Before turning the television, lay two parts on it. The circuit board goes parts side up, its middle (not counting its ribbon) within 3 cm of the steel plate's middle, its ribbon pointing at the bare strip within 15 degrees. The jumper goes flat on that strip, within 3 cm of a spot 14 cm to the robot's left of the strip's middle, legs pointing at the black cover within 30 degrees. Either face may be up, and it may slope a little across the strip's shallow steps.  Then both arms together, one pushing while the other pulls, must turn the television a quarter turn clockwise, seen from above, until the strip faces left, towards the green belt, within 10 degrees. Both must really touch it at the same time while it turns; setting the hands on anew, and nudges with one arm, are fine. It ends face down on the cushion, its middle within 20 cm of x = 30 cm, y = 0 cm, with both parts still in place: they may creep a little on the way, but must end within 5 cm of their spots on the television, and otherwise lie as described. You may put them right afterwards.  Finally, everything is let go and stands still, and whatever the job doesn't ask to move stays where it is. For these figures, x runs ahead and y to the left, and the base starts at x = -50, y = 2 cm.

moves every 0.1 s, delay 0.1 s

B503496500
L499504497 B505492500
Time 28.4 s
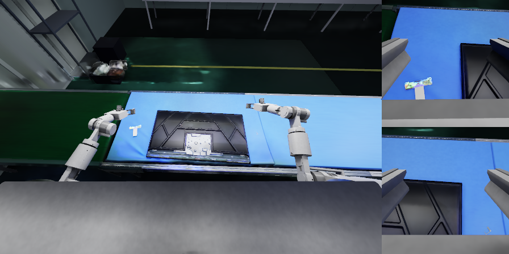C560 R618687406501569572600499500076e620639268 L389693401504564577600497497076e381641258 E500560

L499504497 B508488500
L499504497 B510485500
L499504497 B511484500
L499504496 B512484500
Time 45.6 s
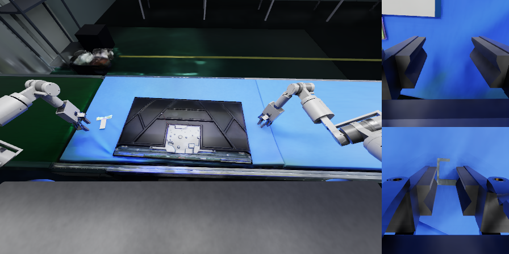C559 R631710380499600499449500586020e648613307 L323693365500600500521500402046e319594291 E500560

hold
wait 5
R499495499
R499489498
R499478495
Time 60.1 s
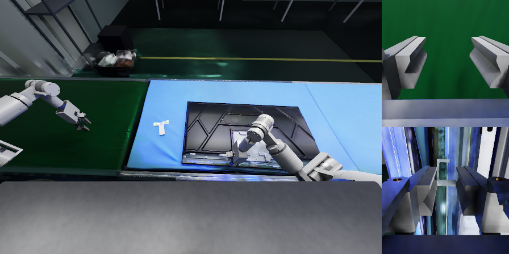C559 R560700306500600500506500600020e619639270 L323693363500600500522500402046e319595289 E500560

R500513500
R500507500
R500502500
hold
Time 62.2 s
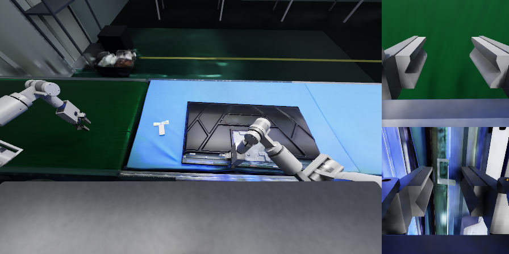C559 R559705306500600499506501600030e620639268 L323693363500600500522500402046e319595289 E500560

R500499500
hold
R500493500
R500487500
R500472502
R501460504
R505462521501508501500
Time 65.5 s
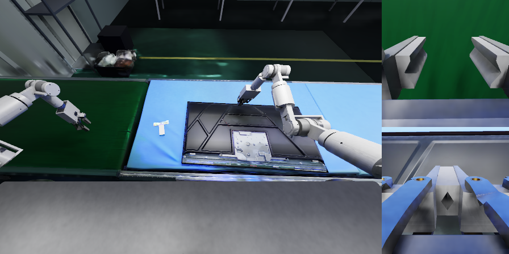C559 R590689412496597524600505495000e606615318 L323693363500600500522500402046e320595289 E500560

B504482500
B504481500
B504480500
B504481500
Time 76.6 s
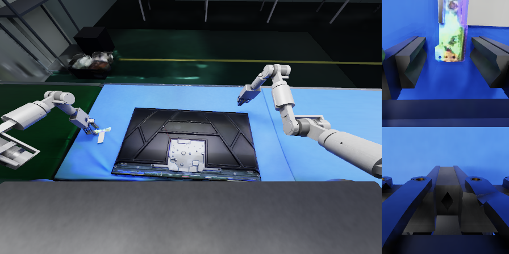C559 R591686413496597524600505495000e606613319 L326708367501600500521500402046e328600295 E500560

L500503500
L500503500
L500503500
L500500500
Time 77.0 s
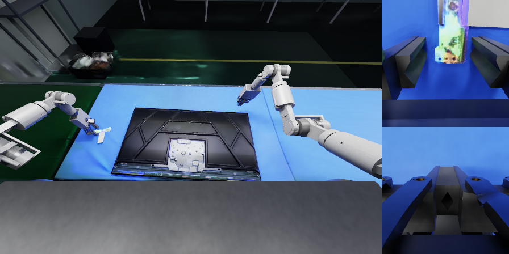C559 R591686413496597524600505495000e606613319 L326709367501600500521500402046e328600295 E500560

L500500500
hold
L500500500
hold
L500500500500500500495
L500501500500500500495
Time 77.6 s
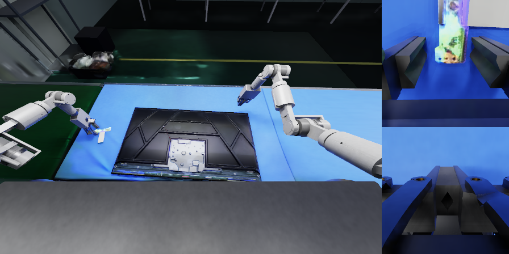C559 R591686413496597524600505495000e606613319 L327709368501600500521500402046e328600295 E500560

L500501500500500500495
L500500500500500500495
L500500501500500500495
L500500501500500500495
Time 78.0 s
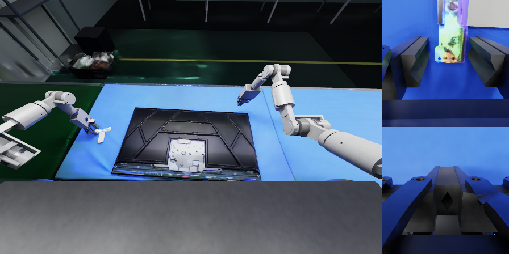C559 R591686413496597524600505495000e606613319 L327709368501600500521500402040e328600295 E500560

L500500501500500500495
L500501500500500500495
L500500500500500500495
L500501500500500500495
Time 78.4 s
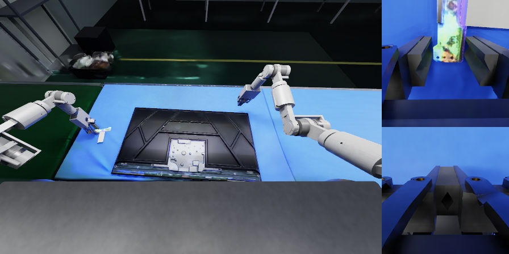C559 R591686413496597524600505495000e606613319 L327708368501600500521500402035e328600295 E500560

L500501500500500500495
L500501500500500500495
L501501501500500500507
L500499500
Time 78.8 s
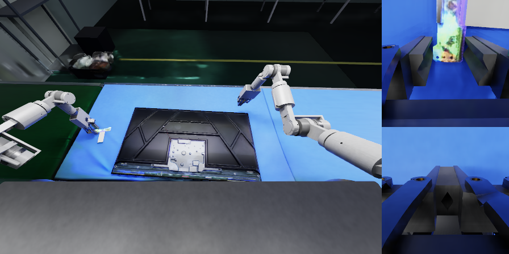C559 R591686413496597524600505495000e606613319 L327708368501600500521500402033e328600295 E500560

L500498500
hold
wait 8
L501492499
L501485498
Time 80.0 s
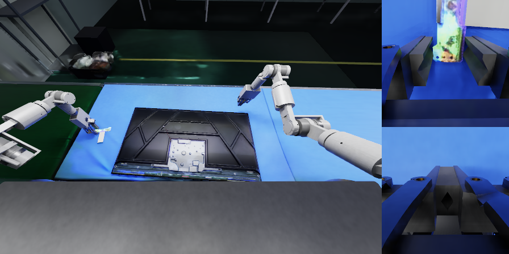C559 R591686413496597524600505495000e606613319 L327708367501600500521500402033e327600295 E500560

L502474495
L503465492
L501472493
L500483495
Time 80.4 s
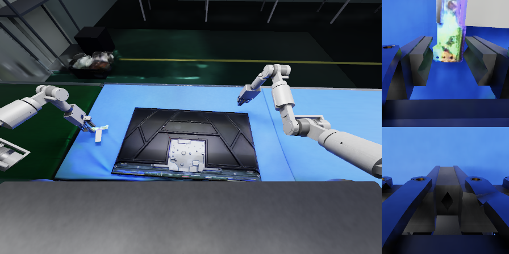C559 R591686413496597524600505495000e606613319 L328696365500600500521500402033e323596292 E500560

L501493498
hold
hold
hold
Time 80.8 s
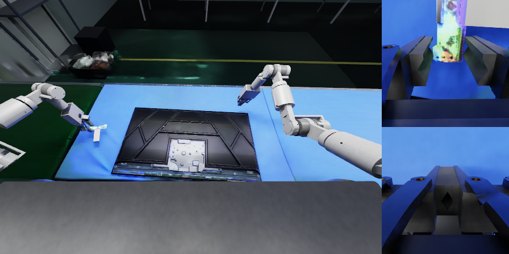C559 R591686413496597524600505495000e606613319 L328693364500600500521500402033e321594291 E500560

L505495502
L511490504
L527484508500502500500
L540480511500503500500
L553483513501504500500
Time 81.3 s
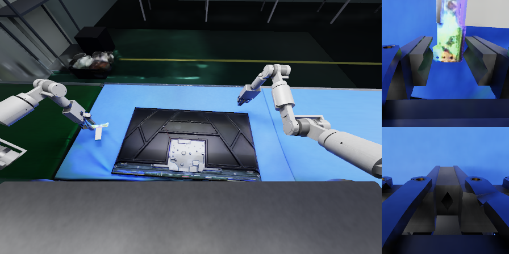C559 R591686413496597524600505495000e606613319 L335688366500600499520499402033e323595293 E500560

L562488513501505500500
L566494511500506500500
L566498510500506500500
L567499506500505499500
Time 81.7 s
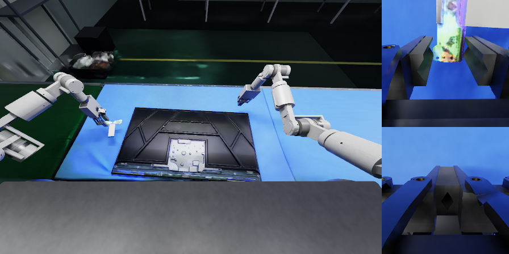C559 R592686413496597524600505495000e606613319 L361684370500600499514499401033e332599302 E500560

L567499503500505499500
L567500498500505500500
L568500495500506500500e541518514
L567500491500506500500e542518511
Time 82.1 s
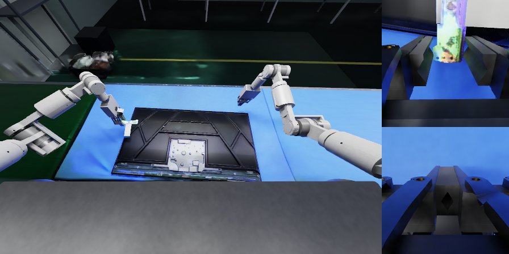C559 R592686413496597524600505495000e606613319 L388684370500600499507499400033e346604310 E500560

L567500488501505500500
L565500484501505500500
L564501481500505500500
L563500476500505500500
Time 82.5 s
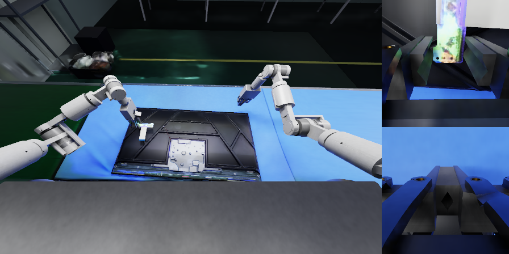C559 R592686413496597524600505495000e606613319 L416684365499600500500499400033e363610314 E500560

L562500473500505499500
L559501469500505499500
L557500466500505500500
L556501463500505500500
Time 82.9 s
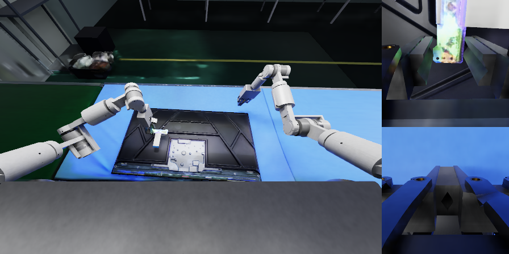C559 R592686413496597524600505495000e606613319 L441684353500600499494499400033e380615314 E500560

L555501461500504500500
L553506460500504500500
L552511459500505500500
L543516464500503500500
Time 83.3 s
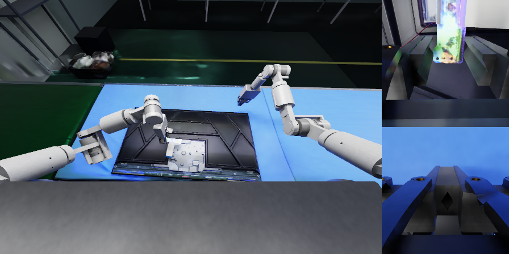C559 R592686413496597524600505495000e606613319 L463686337500600500487500401033e397618310 E500560

L534520469
L524521476
L519520480
L511515487
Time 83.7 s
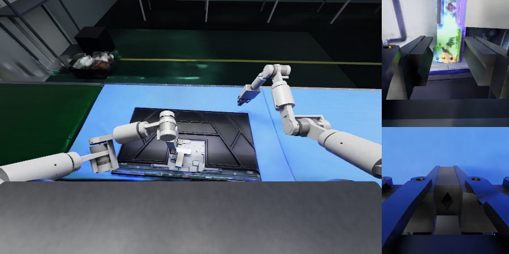C559 R592686413496597524600505495000e606613319 L476694325500600500486500401033e407621304 E500560

L506511492e499499503
L502506497e497497506
hold
hold
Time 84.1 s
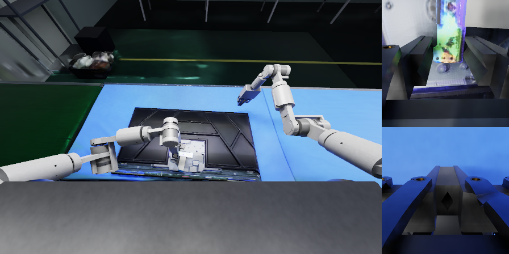C559 R592686413496597524600505495000e606613319 L479698322500600500486500401033e408621304 E500560

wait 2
L501501500
L501502500
L500503500
L500503500e496497507
L500503500e496496509
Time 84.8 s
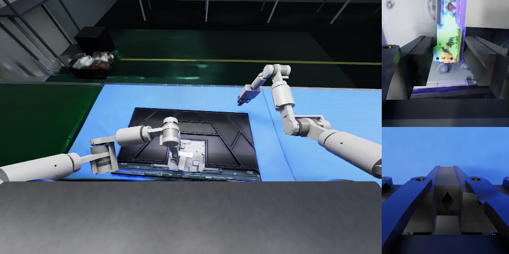C559 R592686413496597524600505495000e606613319 L479698322500600500486500401033e408621304 E500560

L500503501
L500503500
L500502500
L500502500
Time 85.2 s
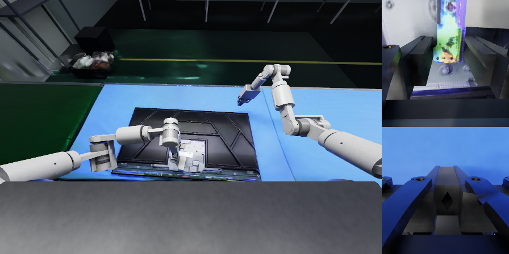C559 R592686413496597524600505495000e606613319 L479699322500600500486500401033e407620306 E500560

L500503500e497496507
L501503500e497495509
L500500500
L500500500
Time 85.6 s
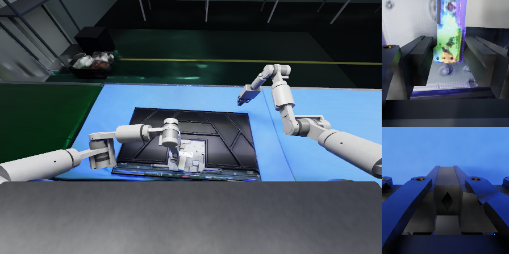C559 R592686413496597524600505495000e606613319 L479699322500600500486500401033e407618308 E500560

L500500500
L500499500
hold
L500500500500500500514
L500500500500500500510
L500501500500500500507
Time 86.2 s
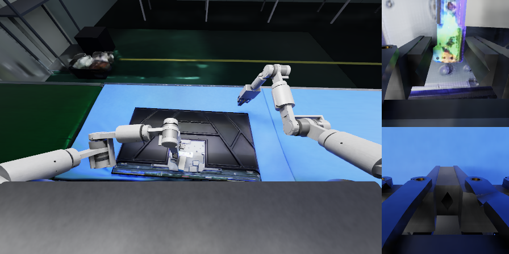C559 R592686413496597524600505495000e606613319 L479699322500600500486500401038e406618308 E500560

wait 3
L500499500
L500498500
L500492500
L500485500
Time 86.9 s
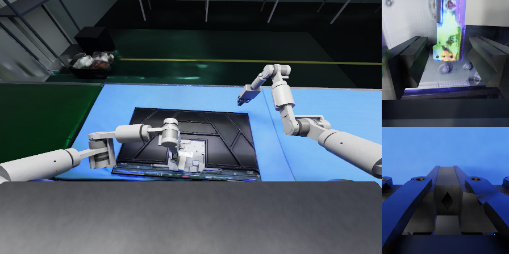C559 R592686413496597524600505495000e606613319 L478698322499600500486500401042e406618308 E500560

L494477496500495500500
L488471491499491501500e493497507
R501502500 L477482483499482502492e486505497
R502503500 L468495477499473502492
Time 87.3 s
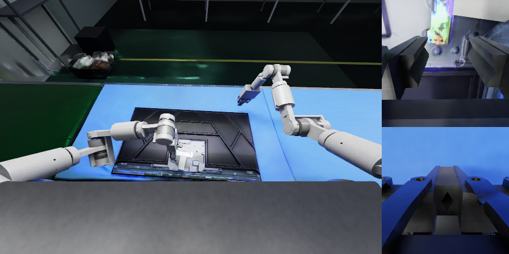C559 R592686413496597524600505495000e606613319 L475689319499600499498499400041e404618309 E500560

R504505501 L463502472498471502489
R506508501499500500500 L463503472497471502500
R507512501 L462504472497471502491
R506514501499501500500 L462504471498471502494
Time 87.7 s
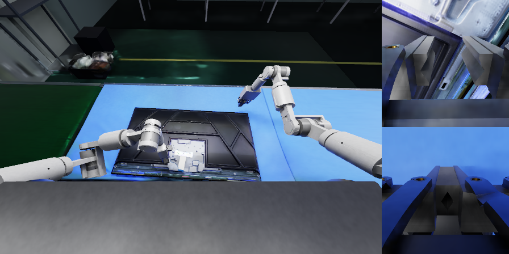C559 R593689413497597523600505494000e607612319 L460688308497600496540497409028e395626298 E500560

R505514501 L462503471498470503490
R503513501 L462503471497470503494
R502513501 L463503471497471502490
R501514500 L463503471498471502495
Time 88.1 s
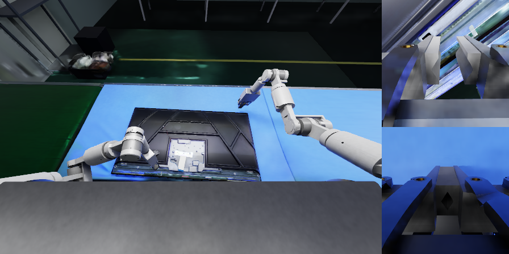C559 R595695413497597522600505494000e608612319 L445689297497600491576497436016e385632282 E500560

R500512500 L462503471498470502493e478509444
R500511500 L462504471498470502500e481506440
R500510500 L468510473497472502491
R499508500 L473515477497474502500
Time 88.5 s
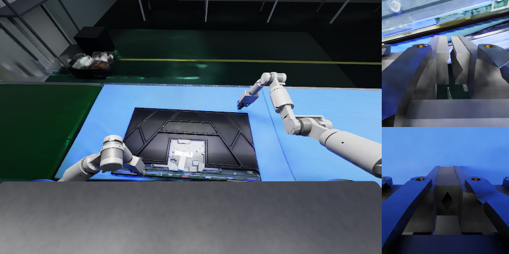C559 R595699414497597523600505493000e608612319 L430690285499599488597498475002e375635261 E500560

R499506500 L482522486499485501500
R500506500 L490527491500496501500
R500504500 L495521496e497498484
R500503500 L498514498e503500487
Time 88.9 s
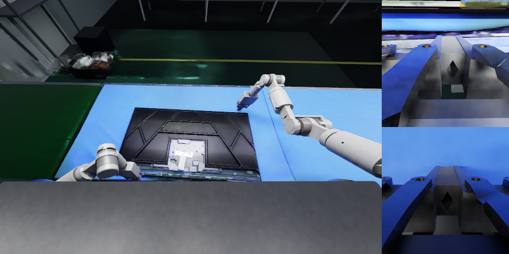C559 R595702414497597523600505493000e608612319 L424699281500599487600499493000e368634249 E500560

L500507499
hold
hold
hold
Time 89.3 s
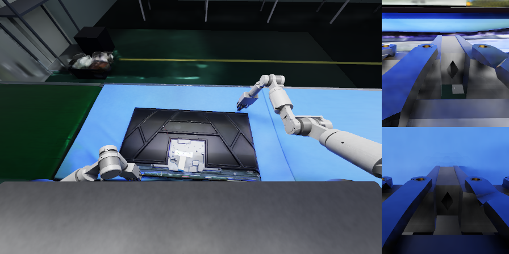C559 R595702414497597523600505493000e608612319 L423701280500599486600499493000e369634246 E500560

R500501500 L500502500
R500503500 L500503500
R500503500 L500503500
R500503500 L500503500
R500503500 L500503500
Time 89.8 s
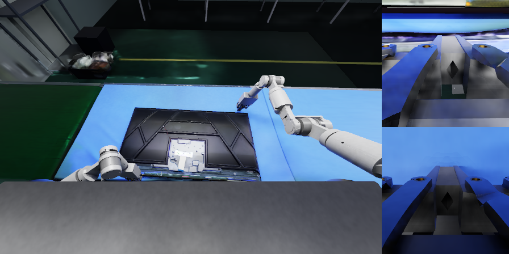C559 R595703414497597523600505493000e608612319 L423702280500599486600499493000e369634246 E500560

R500503500500499499500 L500503500e504501493
R500503500 L500504500500501499500e505501493
R499503500 L501504500
R500503500 L500503500
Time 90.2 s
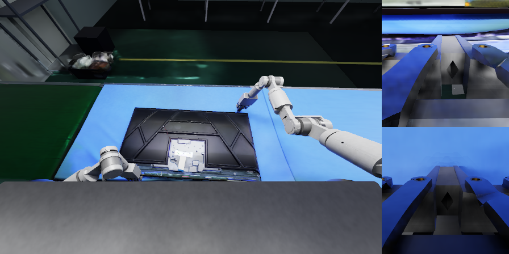C559 R596704414497597522600504494000e608612319 L424703280501599486600498492000e370634244 E500560

R500503500 L500503500
R500503500 L500504500
R500503500 L500503500
R500503500 L500503500
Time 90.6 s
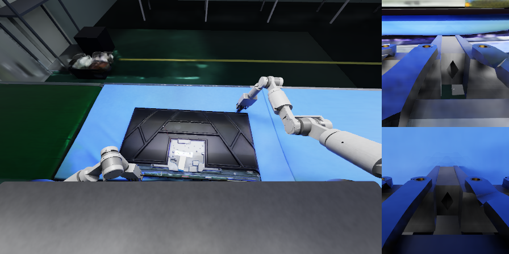C559 R595705413497597522600504494000e607612319 L424704280501599486600498492000e370634244 E500560

R500503500 L500504500
R500502500 L500503501e505501496
L500503500e505501496
L500504500
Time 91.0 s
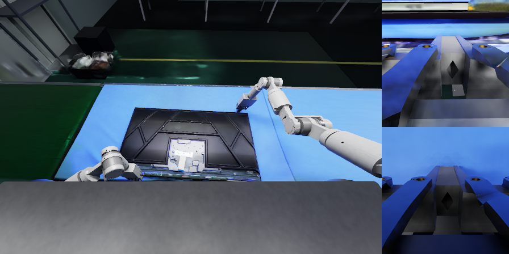C559 R596706413497597522600504494000e607612319 L423705281501599487600498492000e370634243 E500560

L500503500
hold
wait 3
R499501498 L500501503
R498501495 L500501507
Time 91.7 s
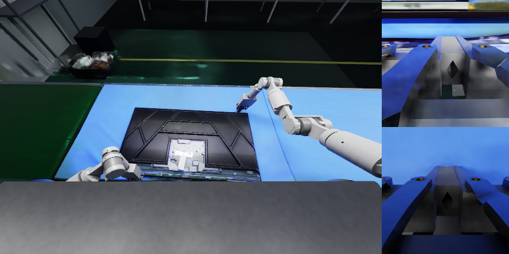C559 R595706414497597523600504494000e607612319 L423706281500599486600499492000e370634243 E500560

R496500494 L501502508499500500500
R496502491501500500500 L501501508
R496502492 L502500506
R497502491 L502501503
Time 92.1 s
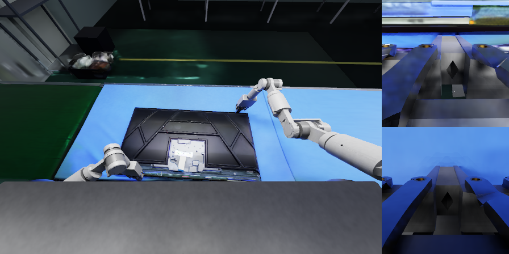C559 R594706412497597524600504495000e607615316 L423706284500599486600499493000e371634245 E500560

R498501494 L501501502
R499501495499501501500 L499501503501500500500
R500501496 L498501507502501500500
R502501496499502500500 L497501509503502500500
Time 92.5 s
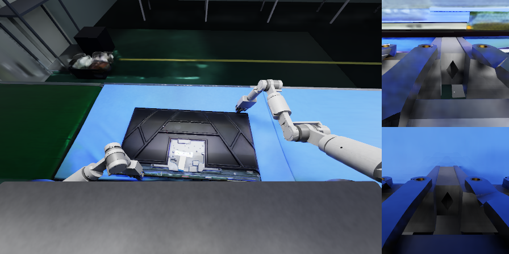C559 R593706410497597524600504494000e607617314 L424707285500599486600498492000e371634246 E500560

R505501495499503500500 L495501511503502500500
R506501494498503500500 L494501514504503500500
R506502493498503500500 L493501516505503501500
R506502493498503500500 L493501515505503501500e498500499
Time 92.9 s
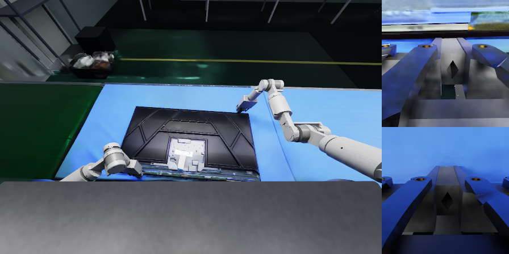C559 R595705409498597524599505491000e608617314 L422707288500599490599499488000e369634247 E500560

R505502495 L496501510503502500500e501500497
R505501495498502501500 L497501510502501500500
R506502493498503501500 L496501513503502500500
R507502492497503500500 L495500516504503500500
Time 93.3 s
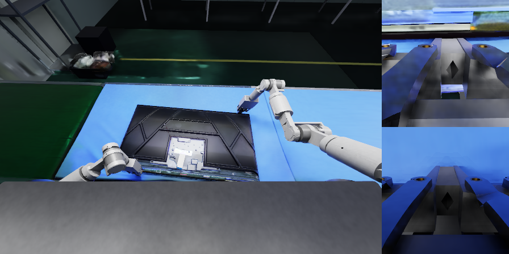C559 R596705408497597522599506488000e608617314 L420707291499600493599500486000e368634247 E500560

R507502491497503500500 L493501524505504500500
R507502491498503500500 L494501520503503500500
R508502491498503500500 L490502535506504500500
R508502491497503500500 L492501527504504500500e502501506
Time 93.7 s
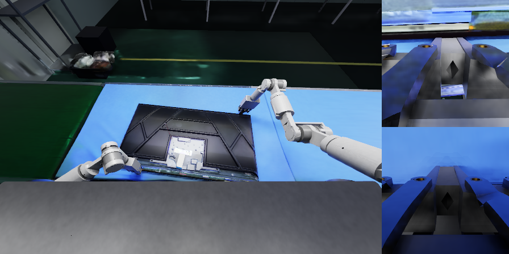C559 R598705406498598520599505484000e609617314 L420706292499600493598499483000e366633250 E500560

R506502491497503500500 L487505553508505500500e499501516
R507502492498503500500 L493502529503503501500
R506502492498503500500 L487504554507504501500e500502522
R507502491497503500500 L493500532503503501500e505502512
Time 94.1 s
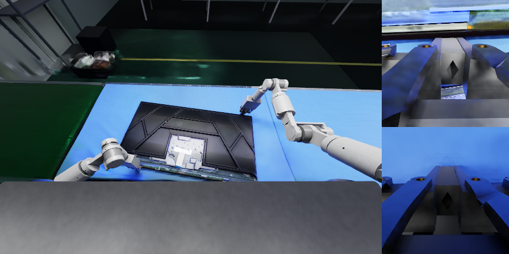C559 R601705404498598517598505480000e610617314 L418707297499600495598500478000e366633252 E500560

R500500500500500500500 L500500500500500500500 B500500500
R500500500500500500500 L500500500500500500500
R500501497 L497503505
R501501498 L497501509
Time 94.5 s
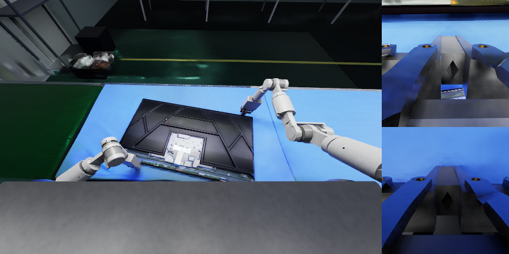C559 R601705403499599516598504479000e610617314 L416707301498600497597501476000e368634251 E500560

R500501498 L502501498
hold
R500501498 Le496499503
Le496499504
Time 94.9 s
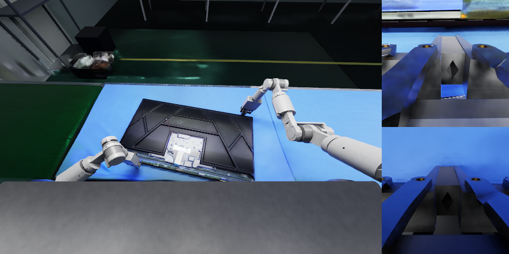C559 R601705403499599516598504479000e610617314 L416707302498600498597502476000e367634252 E500560

hold
hold
hold
R502501499 L498500501
R503501500 L497499503502499500500
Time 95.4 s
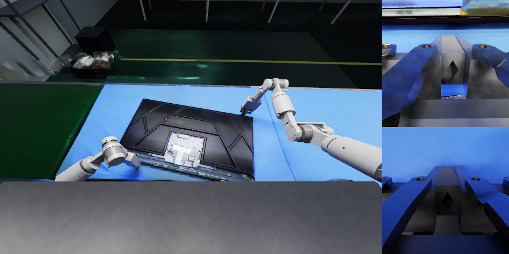C559 R601705403499599516598504479000e610617314 L416707302498600497597502476000e366634253 E500560

R503501501 L497499504
R503501501 L497500504502499500500
R503501501 L499501503
R503501501
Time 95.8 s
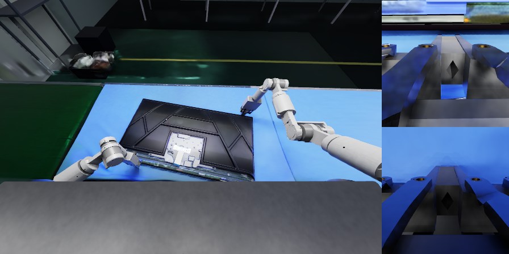C559 R602706403498599515598505479000e610616315 L415707303498600500597502477000e365633252 E500560

R503501500 L501500501
R501500499 L501500503e505502498
R499500497499501500500 L500501505500501500500e505502499
R498501495 L500501505
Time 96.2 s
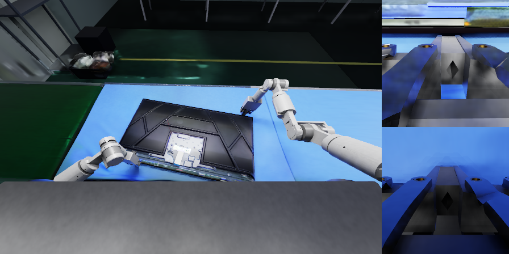C559 R602706403499599515598505479000e611616315 L415707304498600500597502477000e366634252 E500560

R501501496499501500500 L499500507500502500500
R502501495498502501500 L498500508
R503500495 L498500509
R504500495499502500500 L498500511501502500500
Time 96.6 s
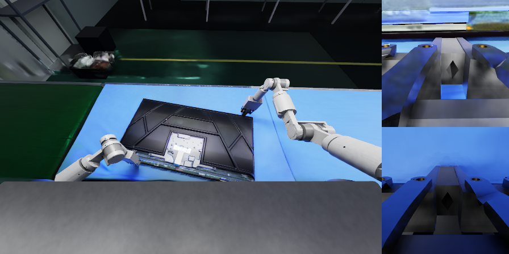C559 R603706402499599514597505478000e611616315 L415707306498600499597501475000e366634254 E500560

R503501495 L498500512
R503502495498502500500 L498500511501502500500
R503501494498502500500 L498499511
R503501494498502500500 L498499512501502500500e504502506
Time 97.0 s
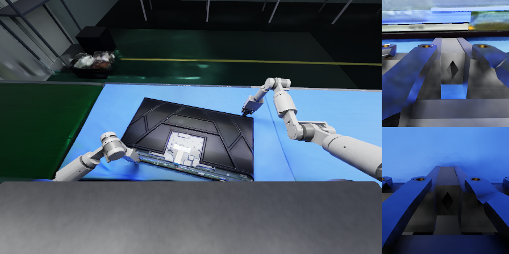C559 R604705401499599513597504476000e611616315 L414707309498600499596502473000e366634256 E500560

R503502494 L498500512500502500500e505502506
R503501494498502501500 L499500511500502500500
R503501493498503501500 L499499513
R504501493498502500500 L499500512501502501500
